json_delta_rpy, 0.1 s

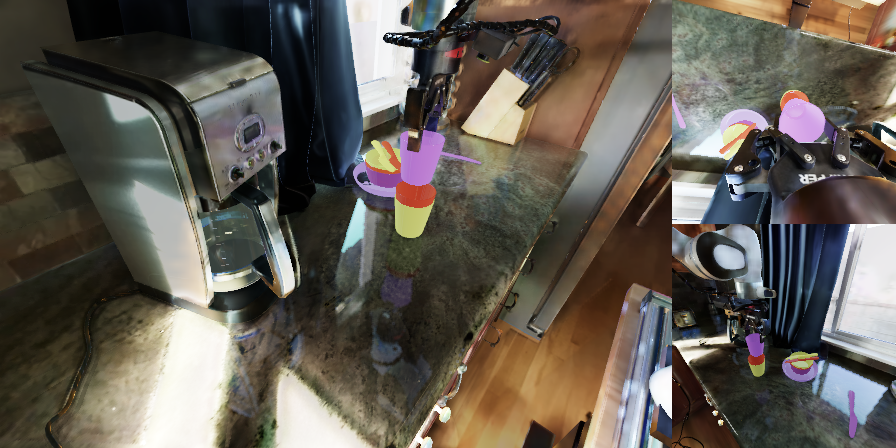R 506 13 198, -2 2 -100, -18 98 2, 76. Camera 242 518 426, 55 -58 -60, -73 -68 0

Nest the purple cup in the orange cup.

{"arm": {"position": {"x": 0.0, "y": 0.4, "z": -0.3}, "grip": 0.42}}
